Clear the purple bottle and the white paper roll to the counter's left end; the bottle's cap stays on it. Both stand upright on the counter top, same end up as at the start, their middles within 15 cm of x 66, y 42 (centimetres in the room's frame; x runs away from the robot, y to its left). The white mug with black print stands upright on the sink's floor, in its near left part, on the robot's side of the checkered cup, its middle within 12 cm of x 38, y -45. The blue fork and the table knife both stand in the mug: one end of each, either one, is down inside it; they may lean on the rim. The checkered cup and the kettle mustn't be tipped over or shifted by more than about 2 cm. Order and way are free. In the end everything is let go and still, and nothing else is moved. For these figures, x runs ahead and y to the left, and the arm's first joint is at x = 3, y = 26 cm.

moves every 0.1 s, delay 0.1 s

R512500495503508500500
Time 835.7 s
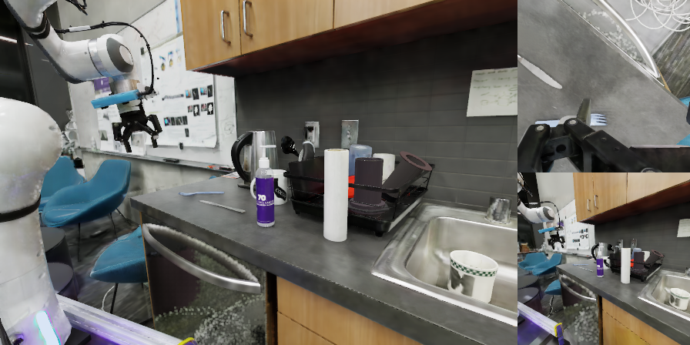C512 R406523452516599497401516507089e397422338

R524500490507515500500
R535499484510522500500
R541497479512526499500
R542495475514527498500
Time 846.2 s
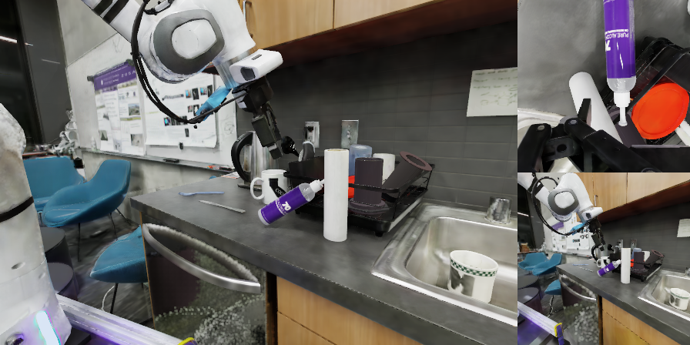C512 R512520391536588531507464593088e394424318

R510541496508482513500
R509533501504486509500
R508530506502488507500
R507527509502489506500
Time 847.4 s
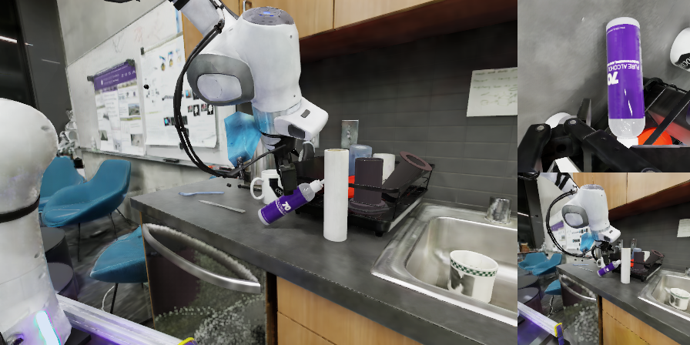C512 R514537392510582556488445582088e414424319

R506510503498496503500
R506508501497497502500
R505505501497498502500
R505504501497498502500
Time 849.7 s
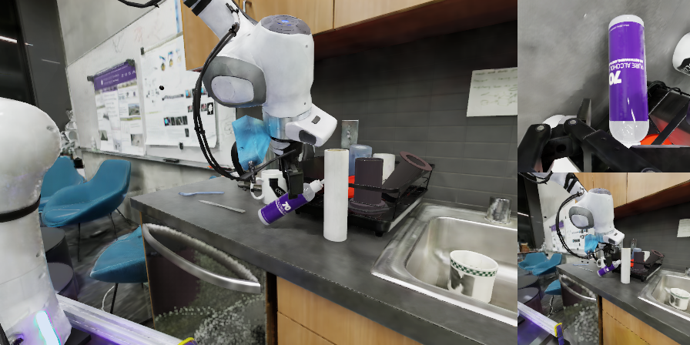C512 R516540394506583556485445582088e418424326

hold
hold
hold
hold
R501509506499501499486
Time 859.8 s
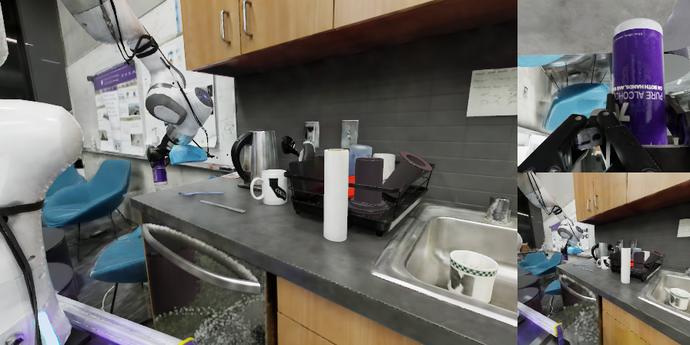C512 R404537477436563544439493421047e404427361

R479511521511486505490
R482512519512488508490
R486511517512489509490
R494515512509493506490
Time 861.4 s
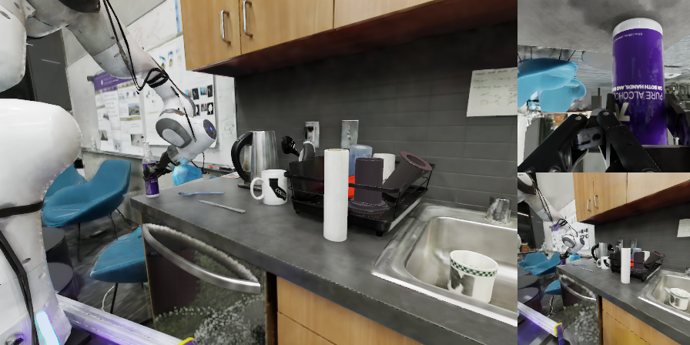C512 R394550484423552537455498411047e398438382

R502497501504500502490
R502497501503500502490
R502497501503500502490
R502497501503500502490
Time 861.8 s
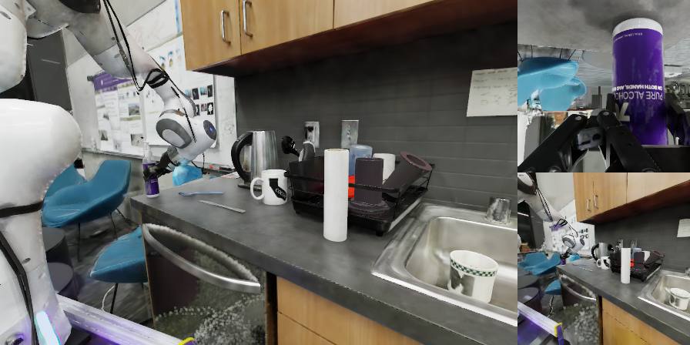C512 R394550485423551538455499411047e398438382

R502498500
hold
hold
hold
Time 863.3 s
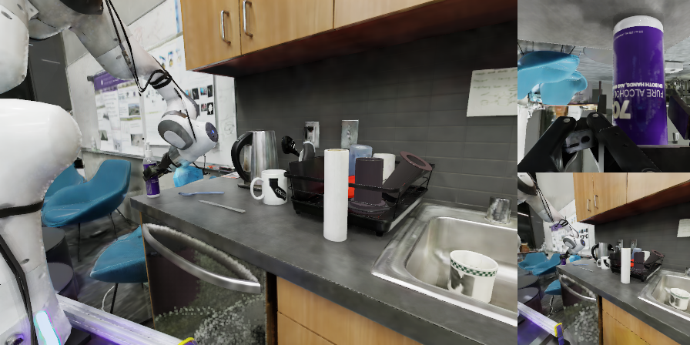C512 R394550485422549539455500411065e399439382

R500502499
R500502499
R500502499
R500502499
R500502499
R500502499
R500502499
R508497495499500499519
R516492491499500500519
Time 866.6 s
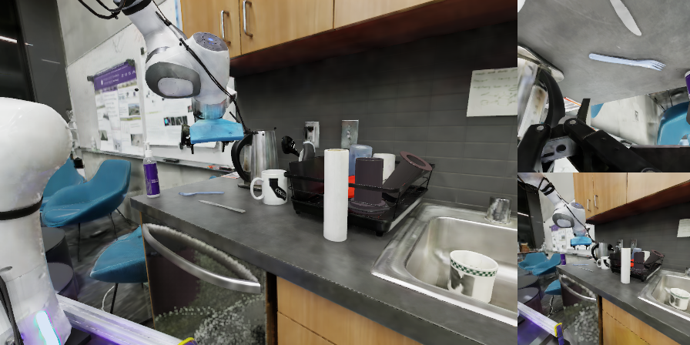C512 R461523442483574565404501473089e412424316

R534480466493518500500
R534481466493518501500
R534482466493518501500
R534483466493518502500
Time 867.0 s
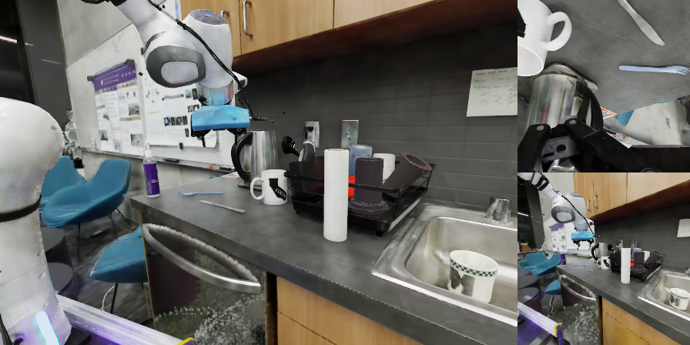C512 R473518434495578562401502490089e406425311

R534484466493518502500
R534484466492518503500
R535484467492518504500
R536485467492518504500
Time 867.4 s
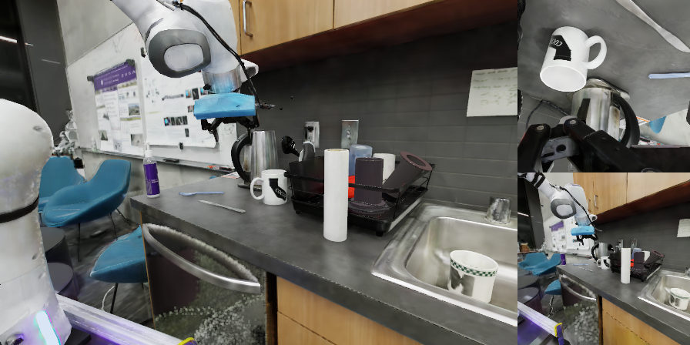C512 R484514425506581558400502507089e401425311

R538486467492518504500
R539488467491518505500
R540490467491518505500
R542492468491519505500
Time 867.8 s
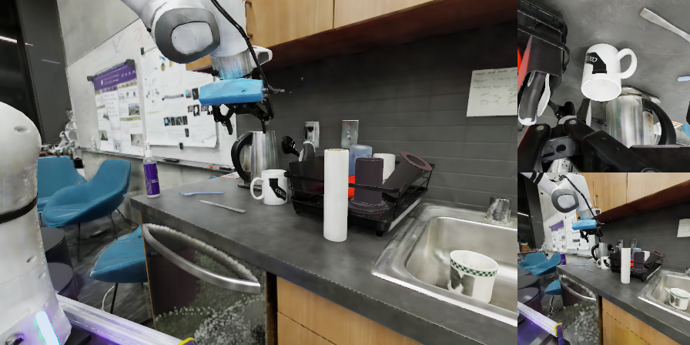C512 R495509416514584552403502523089e397425312

R543494468491519506500
R543496468490519506500
R544497468490519507500
R545497468490520507500
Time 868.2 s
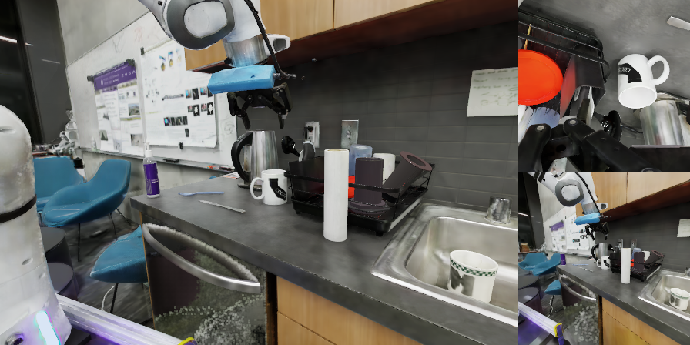C512 R506507407520587545408501539089e397424316

R545497468491520507500
R546498468491520507500
R546499467491520507500
R546499467491520507500
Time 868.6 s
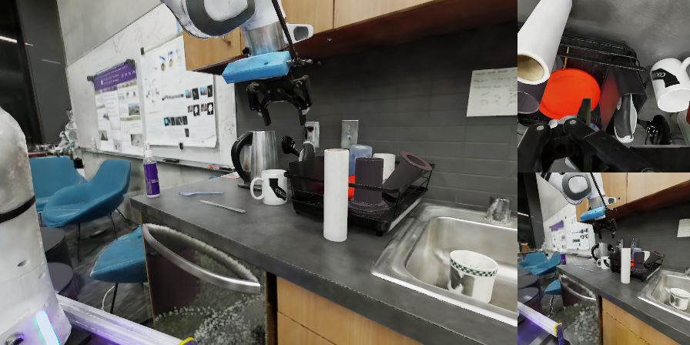C512 R519505399524590536416500555089e400423322

R545501467491520508500
R542503469492520508500
R535504475493516507500
R530507478493515507500
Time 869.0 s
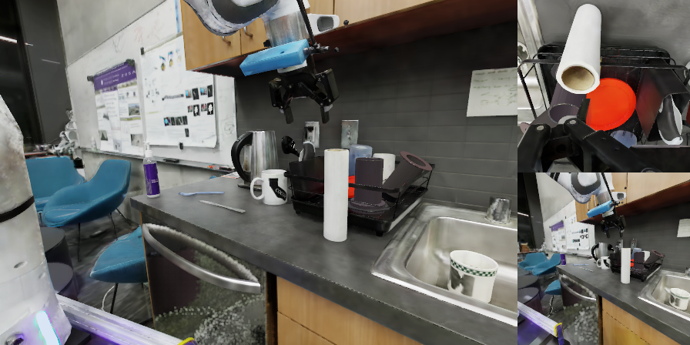C512 R530505391525593528427499568089e406422327

R526509481493514507500
R523509482494514506500
R520509483494512506500
R517508484495511505500
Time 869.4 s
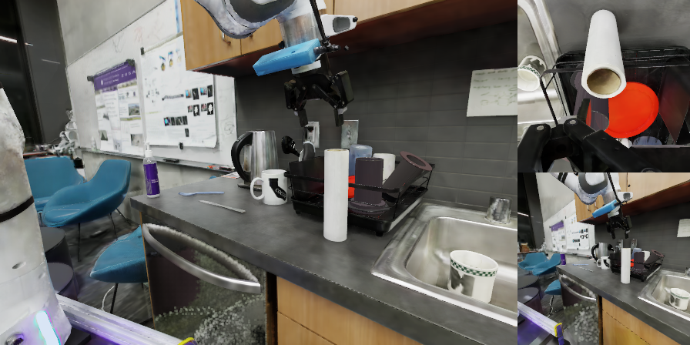C512 R536507388524595522434499575089e411423332

R514506485495509505500
R511506487496509504500
R509507488496508504500
R508509489496508504500
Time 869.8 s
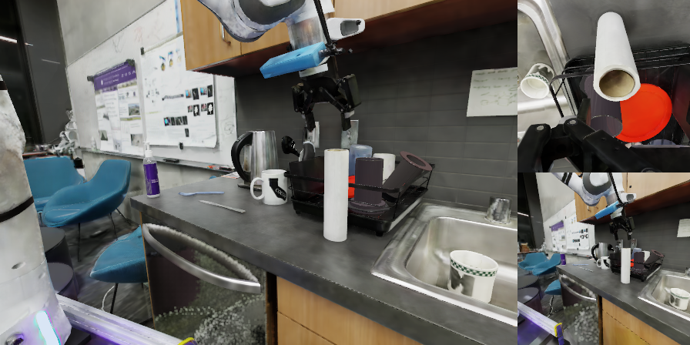C512 R539509387523595519439499579089e414423334

R508509489496508504500
R507507490496507504500
R507504490496505503500
R506502490496504503500
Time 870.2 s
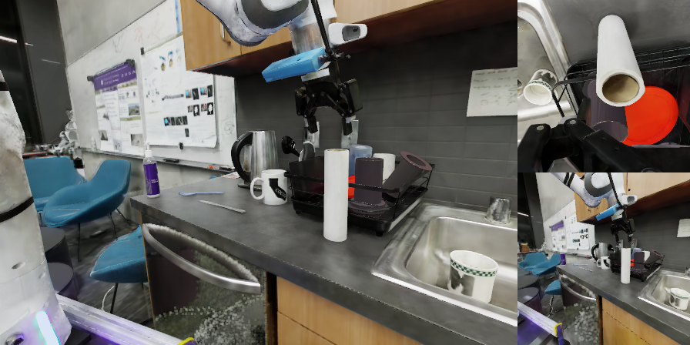C512 R540511386522596518442498582089e416423335

R505501490496504502500
R504500490496504502500
R503500490497504502500
R503500492497503502500
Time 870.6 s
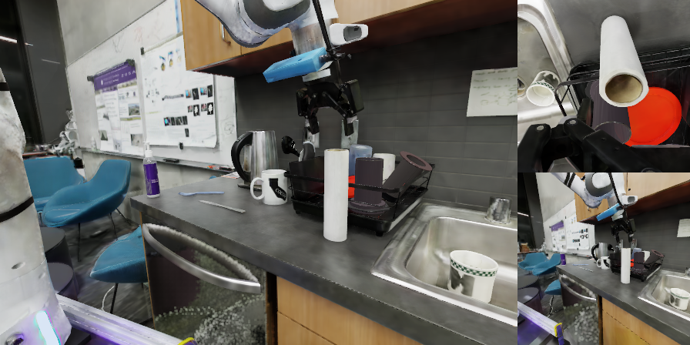C512 R541512386522596516443499582089e416423336

R503501495498502502500
R502501498
hold
hold
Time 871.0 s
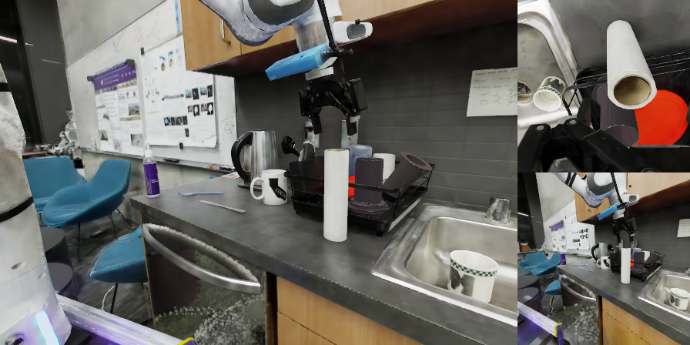C512 R542512384521597514445500584089e417424336

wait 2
R498499501
R498499501
R498499501
R498499501
R498499501
R500514501
R501529502
R502539503
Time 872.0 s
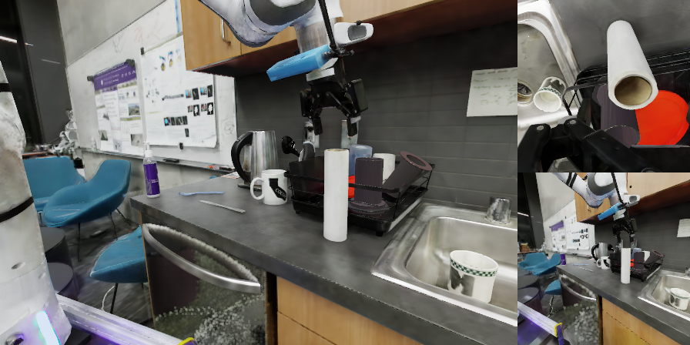C512 R542513384520597513445500584089e418424337

R504541504
R505537505
R505528505503499498500
R505521505503499498500
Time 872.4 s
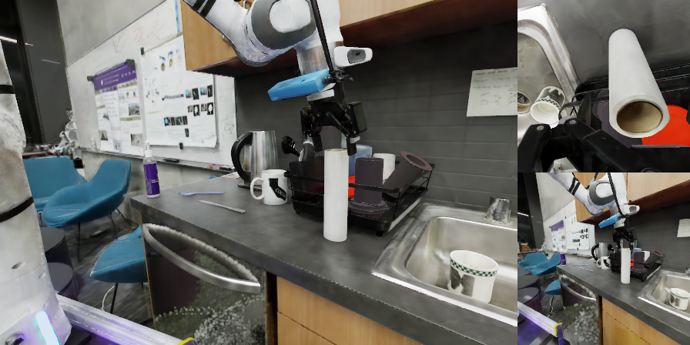C512 R542523384520597511446501584089e421425339

R503514504504499498500
R503511503503499498500
R502508503503498498460
R502506503503498498460
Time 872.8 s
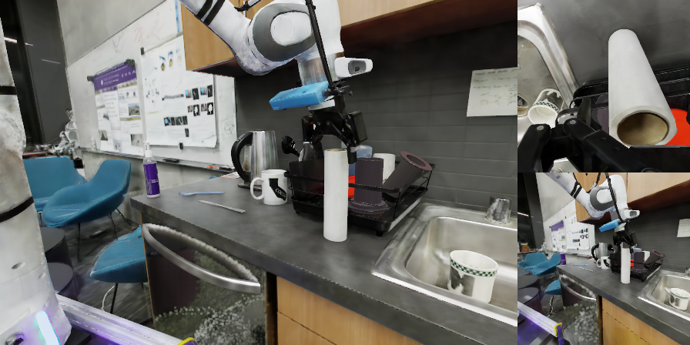C512 R543526384520597511446501584088e423425341

R501505503503498498460
R501504503503498498460
R501505503503498498460
R501505502503498498460
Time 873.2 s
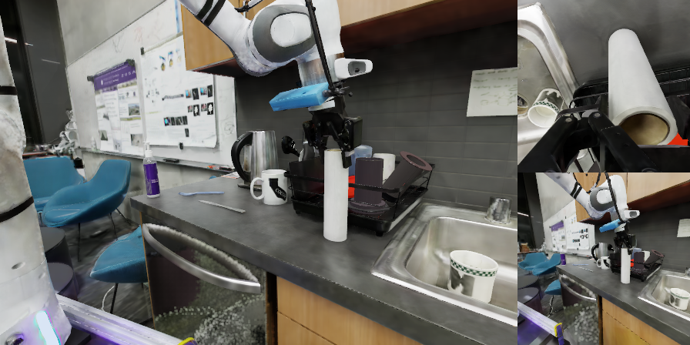C512 R543527385520597512446501584055e423425341

R500505501502499499460
R499505501502499499460
R498505501501500500460
R497505501
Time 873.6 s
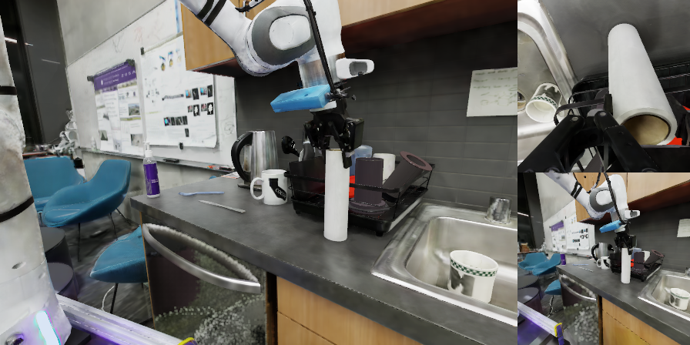C512 R544527385522596514445500584051e423425341

R496505500
R496505500
R496505500
R496498500
R496491500
R496477500
R496463500
R496464500
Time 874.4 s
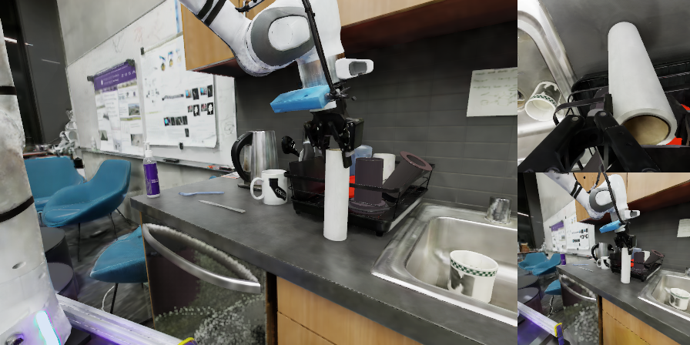C512 R544526385522596515445500583051e422425340

R498468498
R498477496
R499485495
R500488495497501501490
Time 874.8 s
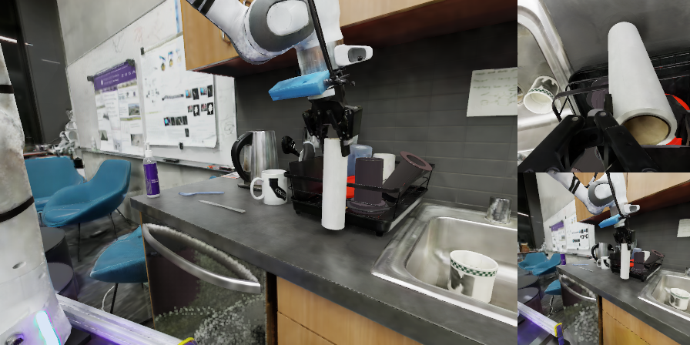C512 R543520386522596517444498583051e420424339

R500488495497501501490
R500489496
R500491497
R500495498
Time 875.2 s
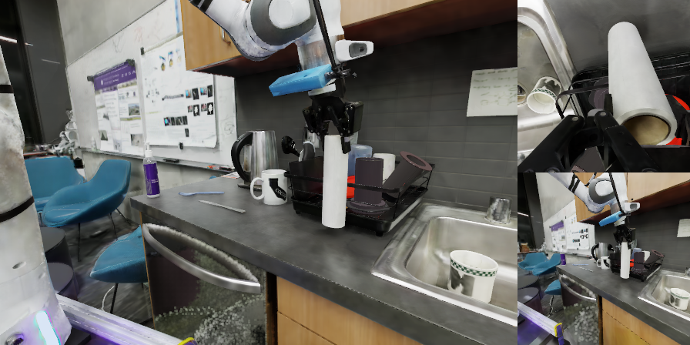C512 R543518385521597515444500583051e420424338

hold
hold
hold
hold
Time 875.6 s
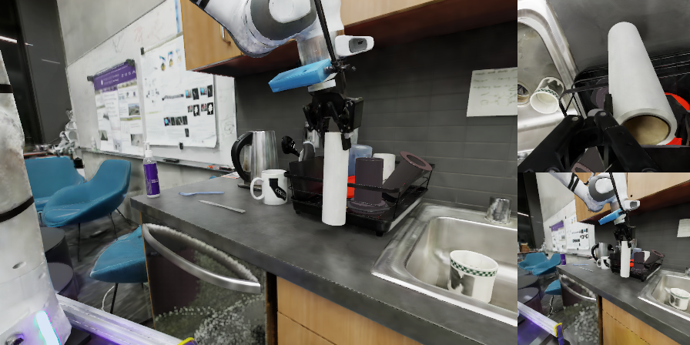C512 R543517385521597514445500584051e420424338

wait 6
R487501509
R475501517
R463500524
R455497528
R452495528
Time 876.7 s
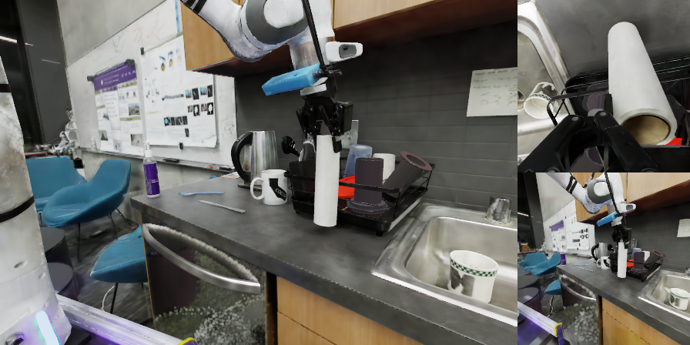C512 R538519389520597512445501584051e418424337

R451494527502500498490
R452494526503500498490
R453494526503500497490
R454495526502500497490
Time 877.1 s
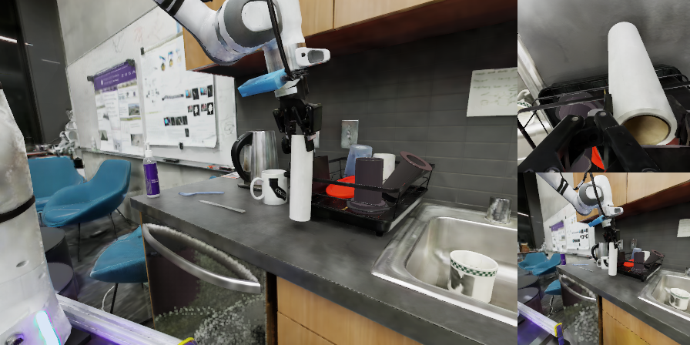C512 R524518397519597512445500584051e411423334

R456495528502500497490
R457496530502500498490
R459496531502500498490
R461496533502500498490
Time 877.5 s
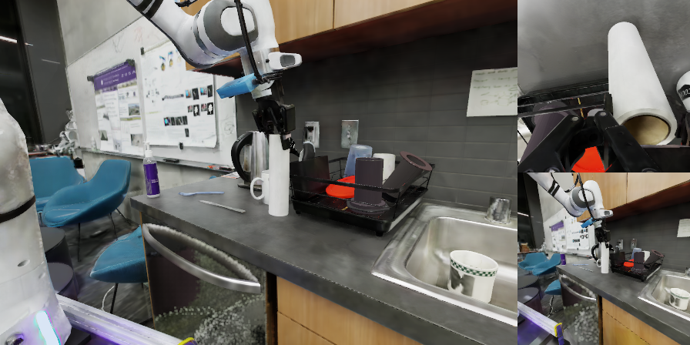C512 R512518406519597513445500583051e406422330

R462496534502500498490
R464497534502500498490
R465497535
R466497536
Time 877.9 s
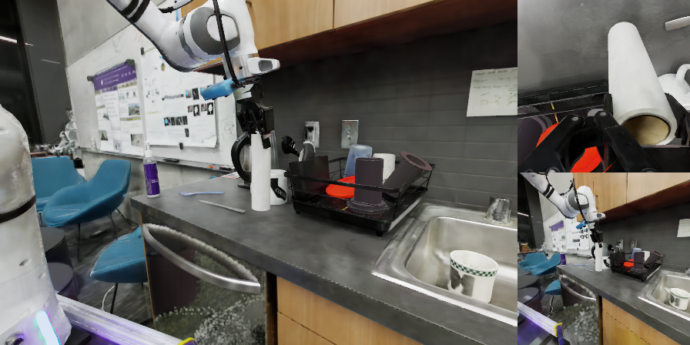C512 R501518416519597513445500583051e403422330

R467497536
R469497537
R470497538
R471498539
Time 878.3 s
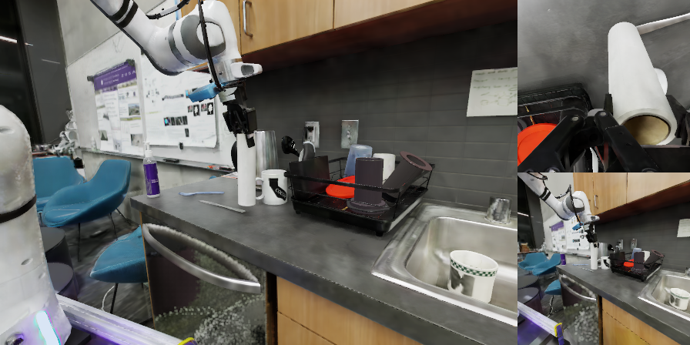C512 R490518427520597514445500583051e402422331

R473498542
R475498544
R478499546
R478499547
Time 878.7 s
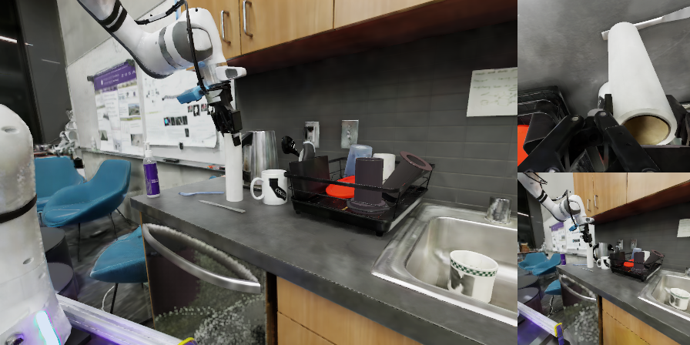C512 R480517437521597514445500583051e401422333

R478500548
R478500548
R477500548
R477499548
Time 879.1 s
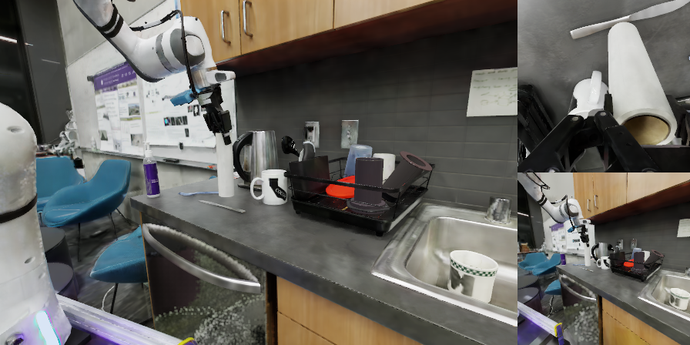C512 R472517449521597515445499583051e403422338

R476499547
R476499547
R475499547
R475499547
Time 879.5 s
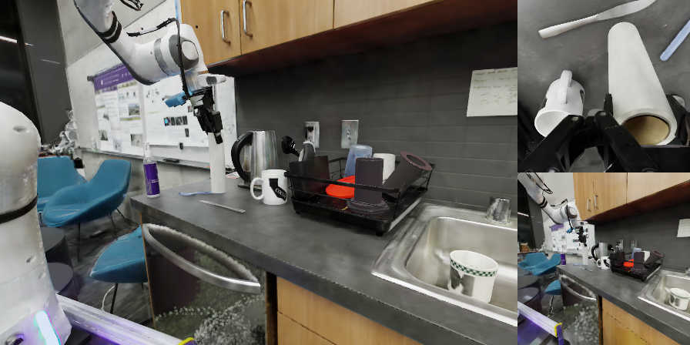C512 R463517461522596515444499583051e406423344

R475499547
R475499548
R475499548
R474499548
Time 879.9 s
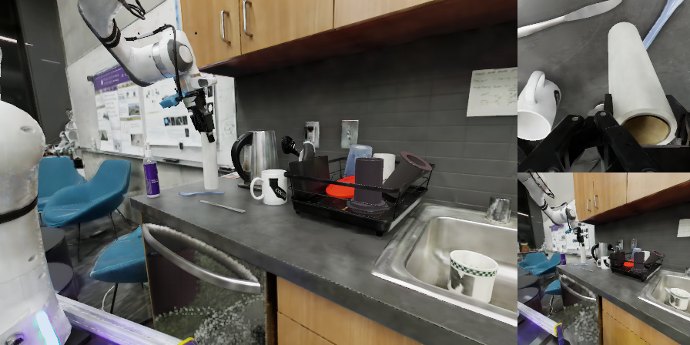C512 R455517473522596515445499583051e408424351

R474499549
R474499549
R473499549
R473499549
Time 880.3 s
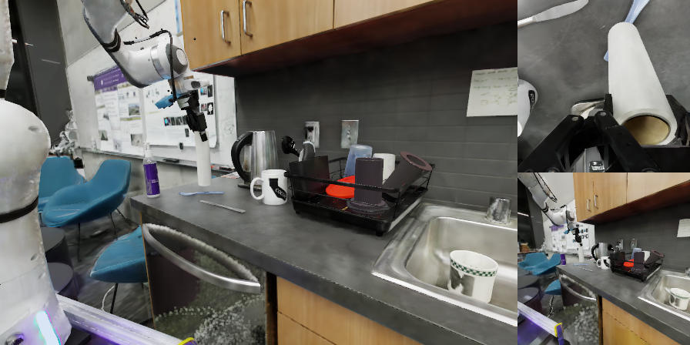C512 R446516485522596515445499583051e410427359

R473499549
R472499549
R472500550
R472500550
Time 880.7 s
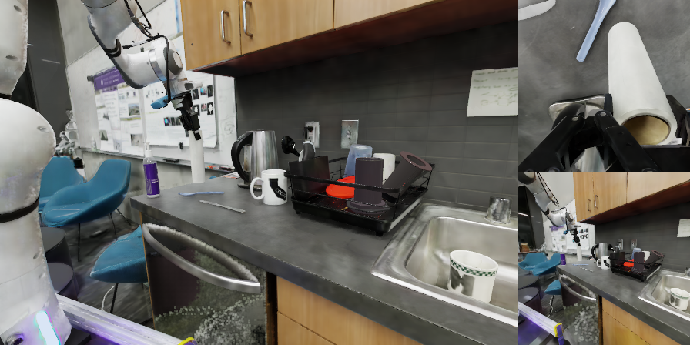C512 R438516497522596515445500583051e411431368

R472503550e510529545
R473506549e509531545
R475508546
R482508538
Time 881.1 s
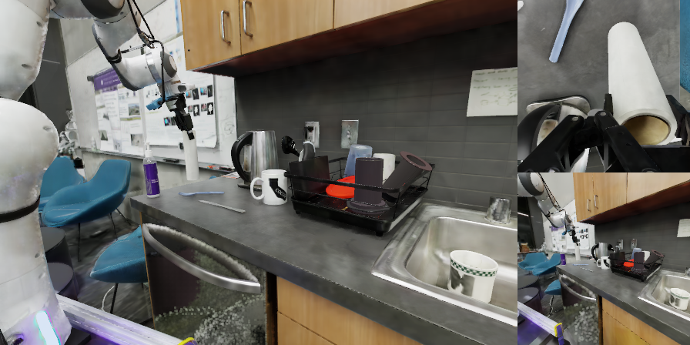C512 R429516508523596515444500583051e412436378

R489513528
R493517520
R495518514
R495515510
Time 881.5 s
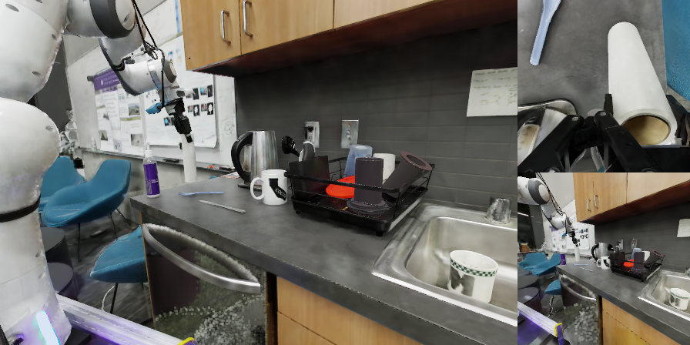C512 R425520515522596514445500583051e412442385

R495512509
R495510508
R496509508
R496509508
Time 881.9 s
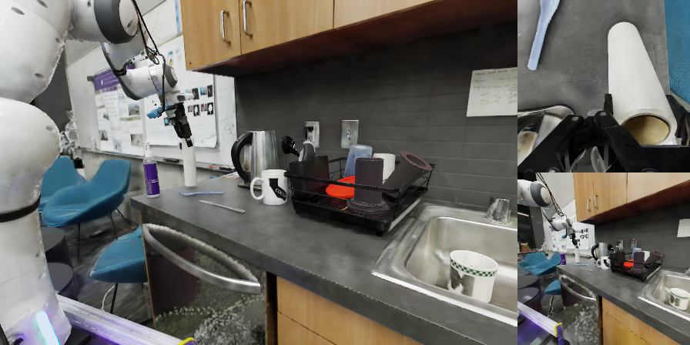C512 R425524515522597513445501584051e413443387

R496510508
R496511508
R496509507
R496507506
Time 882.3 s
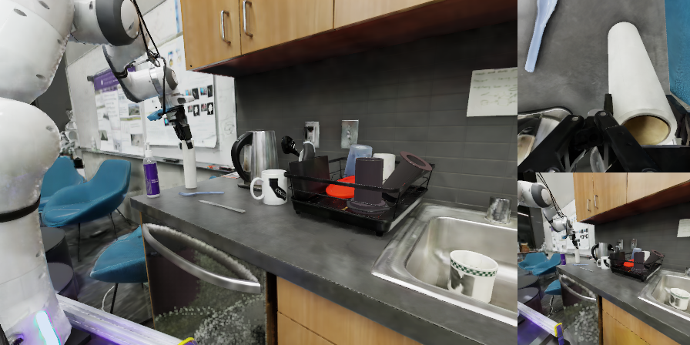C512 R425526516522597513445501584051e413444388

R496505505
R496505505
R496505505
R496505505
R496505505
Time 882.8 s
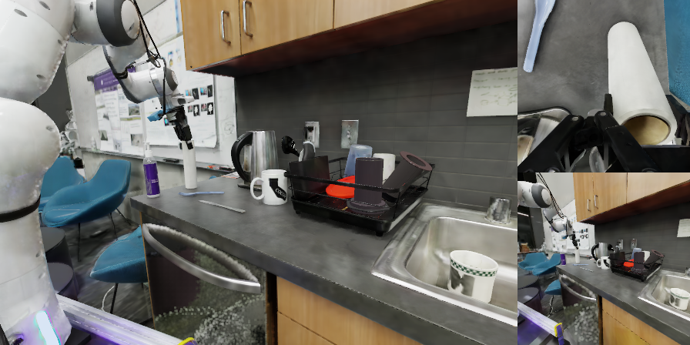C512 R425526516522597513445501584051e413444388

R497505503
R497505502
R497505502
R498505501
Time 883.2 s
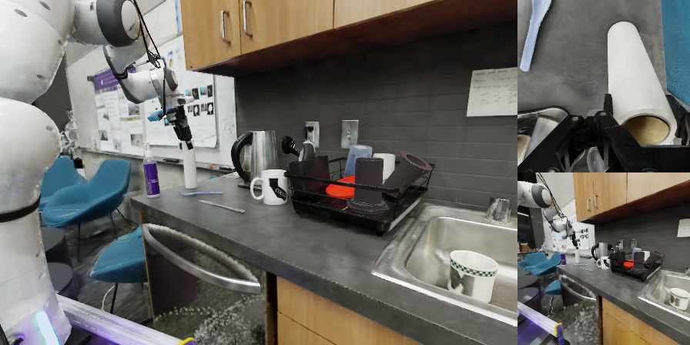C512 R425526517522596514445500583051e413444388

R498505501
R498505501
R498505501
R498505501
R498505501
R498505501
R498505501
R498505501
R498505501500500501523
R498505501500500501523
R498504501500500501523
R500502499499501500517
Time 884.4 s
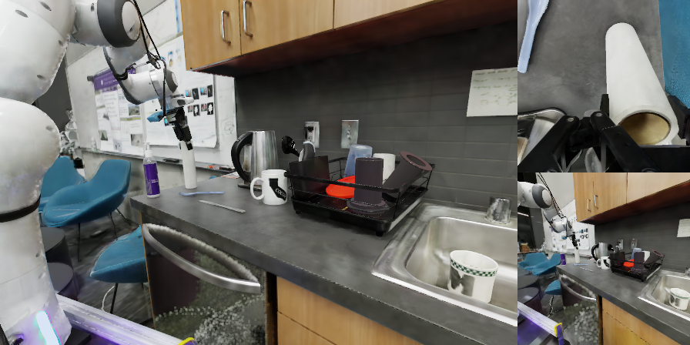C512 R424528517521597515445500583061e413445388

R503494498500501500509
R504489498
R504488498
R502490497
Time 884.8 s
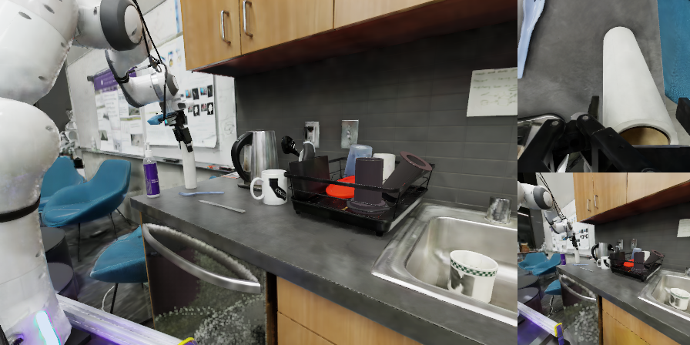C512 R424530518521597515445499584074e413446389

R501493496
R500496496
R499499495
R499501496
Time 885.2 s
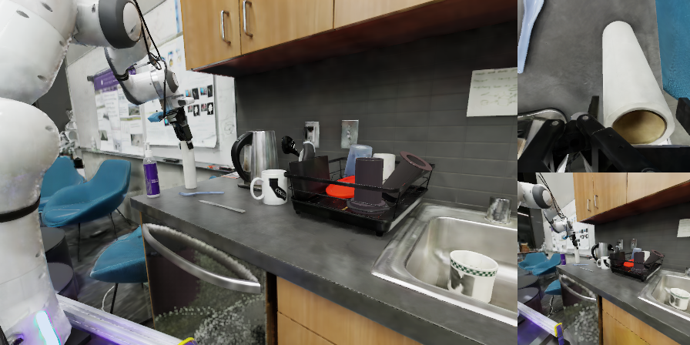C512 R424527518521596516445498584074e413445388

R498492496498499500515
R497482496499499500515
R498465494499501500512
R500452492500502500500
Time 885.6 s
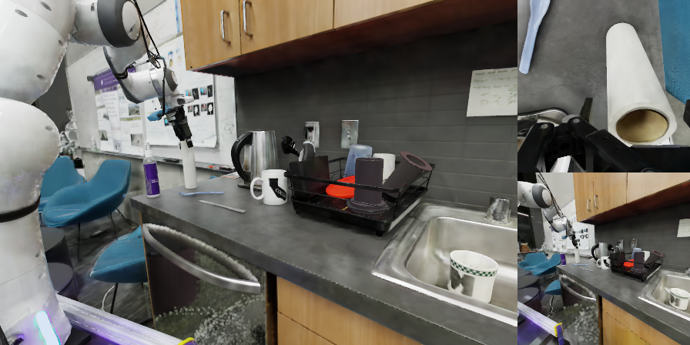C512 R424525517522597514446500584087e413444387

R510457483500504500500
R520469476500505501500
R529482470500506501500
R534494465499506502500
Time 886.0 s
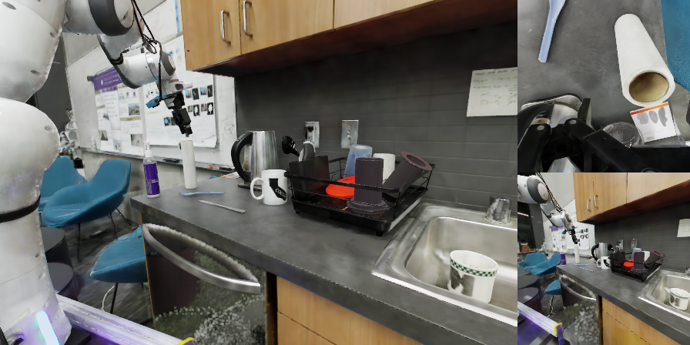C512 R427512513523596514450500586088e412440383

R536500462499506501500
R535502461500505501500
R534503461501504501500
R533503461502503501500
